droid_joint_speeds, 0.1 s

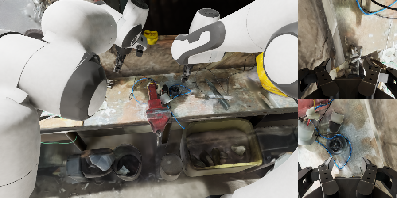R joints 0 21 10 -122 2 145 -112, 576 -196 102, 3 9 -100, 96 -27 1, 58. L joints -38 37 19 -93 11 121 22, 637 121 124, 2 36 -93, -100 9 1, 65. Camera -6 0 799, 54 -3 -84, -5 -100 0

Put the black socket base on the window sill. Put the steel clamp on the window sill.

[-0.02, 0.01, 0.06, -0.06, 0.11, 0.08, -0.05, 0.32, 0.00, 0.03, 0.02, -0.01, -0.05, -0.01, -0.15, 0.33]
